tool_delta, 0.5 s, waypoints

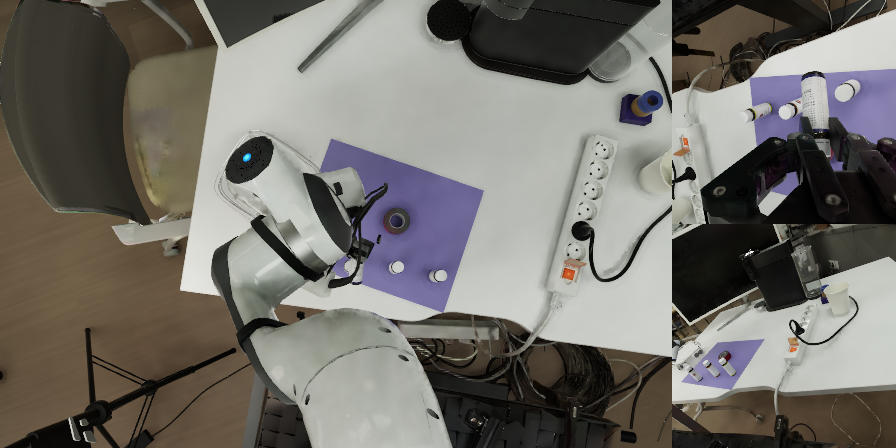R 22 980 50, 39 88 -28, -80 47 37, 22. Camera 1159, -1 99 10, 100 1 0

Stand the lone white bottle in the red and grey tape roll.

R442475508489483551479
